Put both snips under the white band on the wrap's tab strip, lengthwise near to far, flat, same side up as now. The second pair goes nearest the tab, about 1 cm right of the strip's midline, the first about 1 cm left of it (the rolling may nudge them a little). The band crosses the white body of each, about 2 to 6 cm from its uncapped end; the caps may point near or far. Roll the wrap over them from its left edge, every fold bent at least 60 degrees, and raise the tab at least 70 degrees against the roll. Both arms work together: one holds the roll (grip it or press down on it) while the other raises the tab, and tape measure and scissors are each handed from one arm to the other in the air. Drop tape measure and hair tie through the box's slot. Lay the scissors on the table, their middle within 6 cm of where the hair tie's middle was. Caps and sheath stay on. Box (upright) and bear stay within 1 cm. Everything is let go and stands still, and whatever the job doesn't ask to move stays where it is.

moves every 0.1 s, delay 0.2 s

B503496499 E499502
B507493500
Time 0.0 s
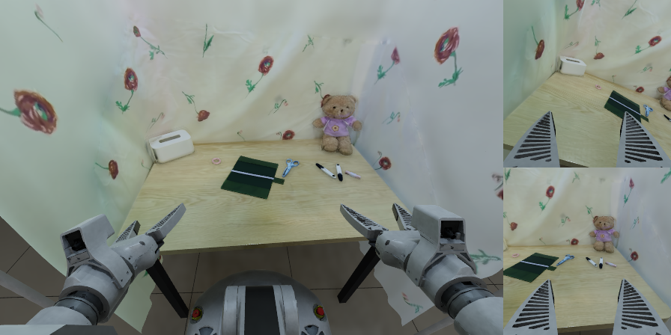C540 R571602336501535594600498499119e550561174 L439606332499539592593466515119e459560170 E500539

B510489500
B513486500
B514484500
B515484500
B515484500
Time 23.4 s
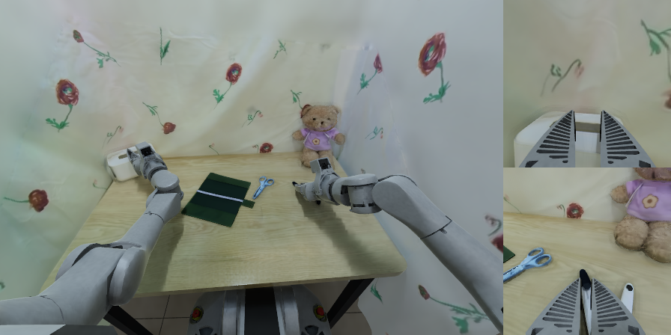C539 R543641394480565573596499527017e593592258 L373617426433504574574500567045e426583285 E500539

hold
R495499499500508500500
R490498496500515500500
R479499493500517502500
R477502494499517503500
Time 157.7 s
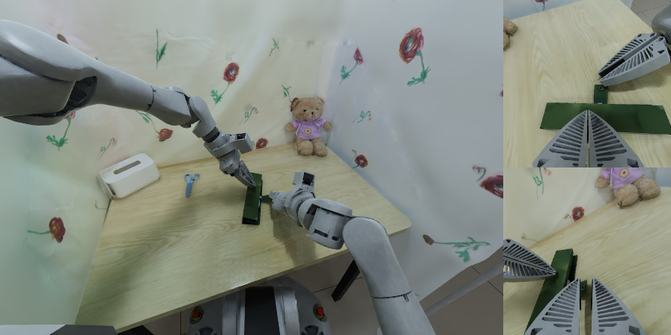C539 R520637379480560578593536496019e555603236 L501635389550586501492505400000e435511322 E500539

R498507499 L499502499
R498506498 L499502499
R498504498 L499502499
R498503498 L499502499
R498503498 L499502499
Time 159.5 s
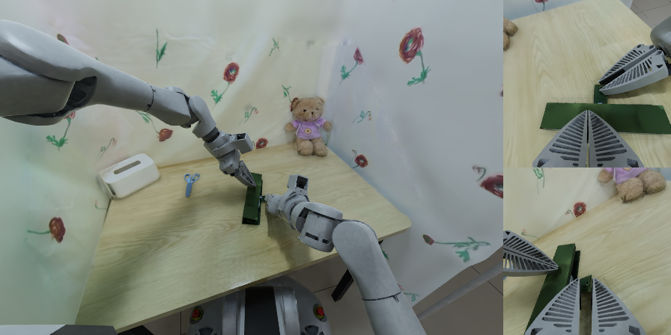C539 R516640379480560577593536496019e553603236 L501635389550586501492505400000e435511322 E500539

R489489501 L499502499
R487489502 L499502499
R487491502 L500502499
R487493502e484497504 L500502499
R491495502e485497502 L499502499
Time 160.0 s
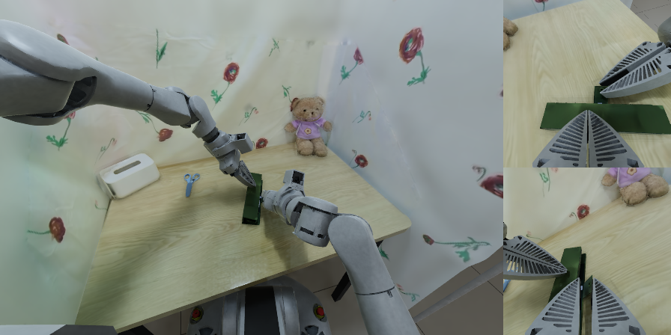C539 R513636380481560577593536496019e550602238 L501635389550586501492505400000e435511322 E500539

R491497501 L499502499
R492499500 L500502499
R493499501 L500502499
R495499502 L499502499
R497498503 L499502499
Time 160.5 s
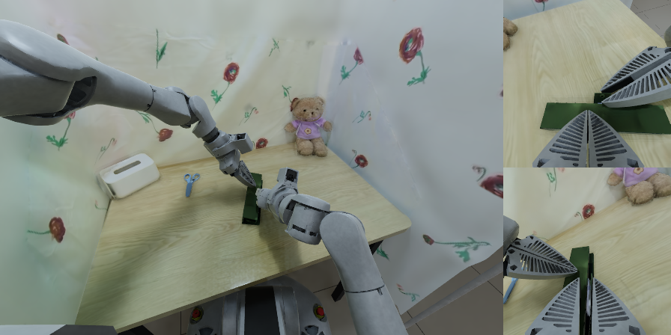C539 R508634380480560577593536496019e546601238 L501635389550586501492505400000e435511322 E500539

R497498503 L500502499
R496498503 L500502499
R498499502e493498502 L499502499
R500499502e494498501 L499502499
L500502499
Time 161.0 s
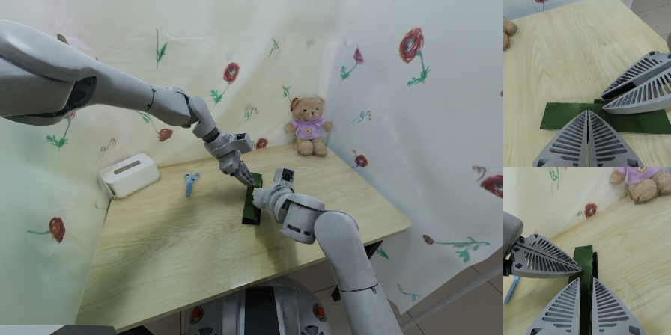C539 R506634380480560577593536496019e544601238 L501635389550586501492505400000e435511322 E500539

L500502499
L499502499
L499502499
L500502499
L500502499
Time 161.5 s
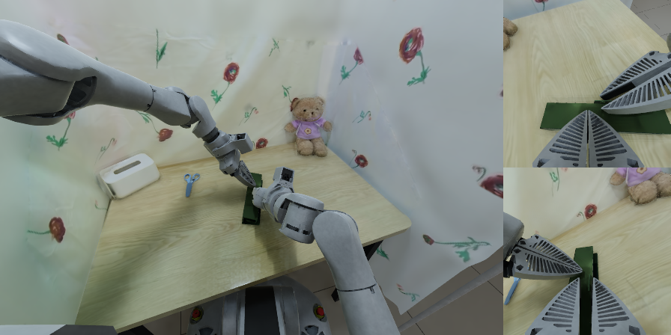C539 R506634380480560578593536496019e543601238 L501635389550586501492505400000e435511322 E500539

R503496500 L499502499
R506492500 L499502499
R504485496 L500502499
R501480492 L500502499
R503480484500500501520 L495491500
R507483478499500501520 L491481500
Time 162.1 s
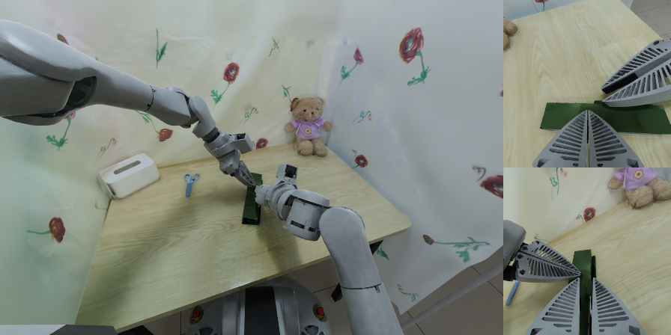C539 R508629379480560578593536496019e542600238 L501635389550586501492505400000e435511322 E500539

R508487475499500500511 L483475504501499500540
R507490477 L480478505501499500540
R505493481 L481481505501499500527
R503497489 L491488504501500500505
R500499496 L492491503
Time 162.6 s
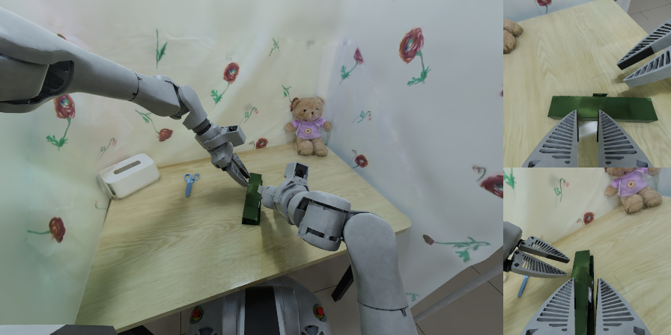C539 R512622369481560577593536496039e540599232 L494628388550587501493505400037e430506320 E500539

L491491502
L490491503
L492492502
L494493502
L496494502
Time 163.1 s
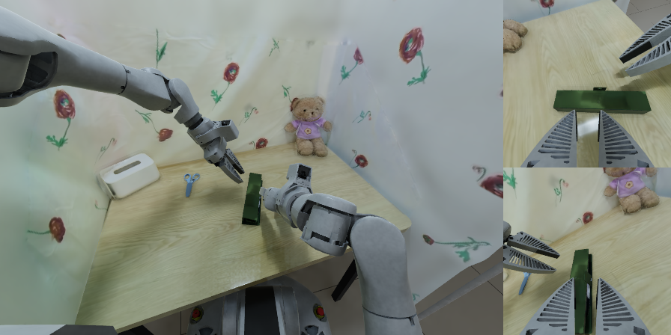C539 R513621367481560577593536496039e540599230 L489624389550587501493505400039e427503319 E500539

L496495502
L495495502
L495495502
L496495502
L498496502
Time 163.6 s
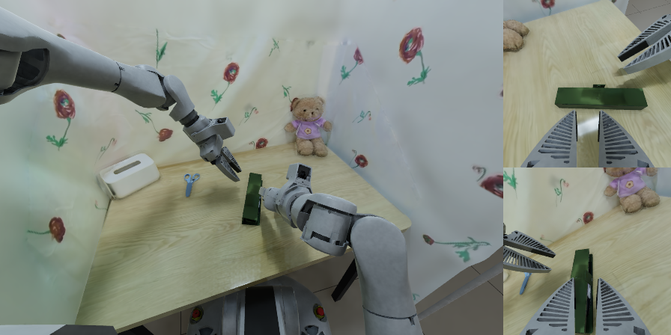C539 R513621367480560577593536496039e540599230 L486622389550587501492505400039e426502318 E500539

L500497502
L501498501
L501498502
L501498502
L501498502
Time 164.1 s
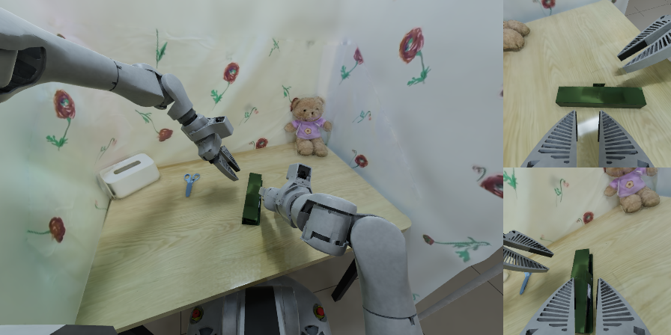C539 R513621367480560577593536496039e540599230 L485621389550587501492505400039e426502318 E500539

L501499502
hold
hold
hold
hold
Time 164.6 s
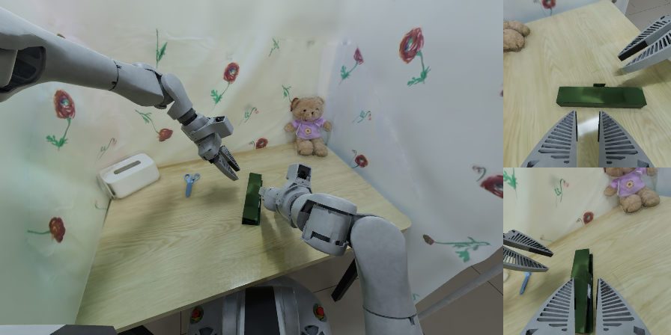C539 R513621367480560577593536496039e540599230 L485621389550587501493506400039e426502318 E500539

hold
hold
hold
hold
hold
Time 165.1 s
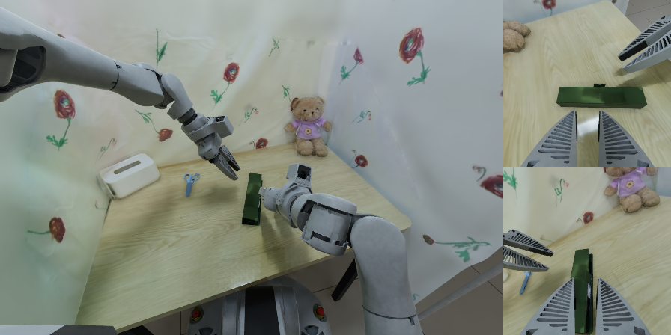C539 R513621367480560577593536496039e540599230 L485621389550587501492506400039e426502318 E500539

done
